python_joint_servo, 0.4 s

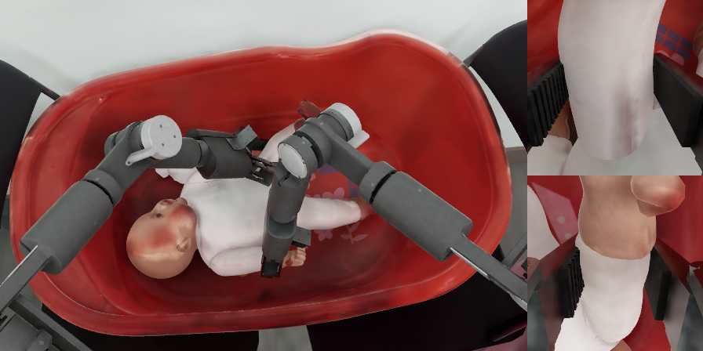R joints -40 107 49 -29 31 80 137, 475 24 70, -10 12 -99, -97 23 13, 30. L joints -134 -102 139 -29 -73 40 56, 658 -22 99, 21 -70 -69, -90 -41 13, 50. Camera 175 76 1104, 41 -6 -91, -15 -99 0
right.servo_j([-0.697, 1.868, 0.847, -0.513, 0.544, 1.395, 2.398])
right.gripper.move(0.030)
left.servo_j([-2.339, -1.772, 2.430, -0.515, -1.266, 0.696, 0.976])
left.gripper.move(0.050)

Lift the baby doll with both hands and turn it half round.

right.servo_j([-0.693, 1.880, 0.847, -0.482, 0.534, 1.383, 2.381])
right.gripper.move(0.019)
left.servo_j([-2.342, -1.783, 2.413, -0.483, -1.275, 0.694, 1.023])
left.gripper.move(0.010)
